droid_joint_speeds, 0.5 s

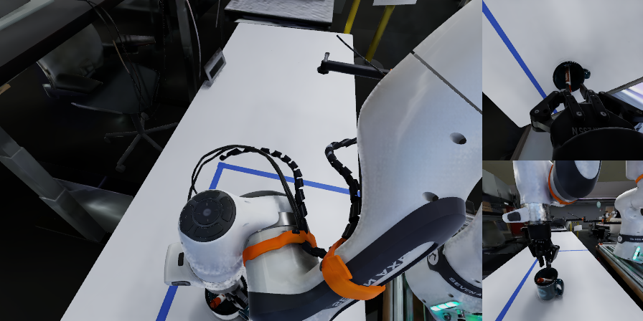R joints 14 15 10 -134 -5 148 -41, 466 219 153, -2 0 -100, -94 35 2, 33. Camera 381 341 774, 23 -59 -77, -93 -36 0

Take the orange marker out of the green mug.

[0.00, 0.02, 0.00, 0.01, -0.01, 0.00, -0.01, 0.62]
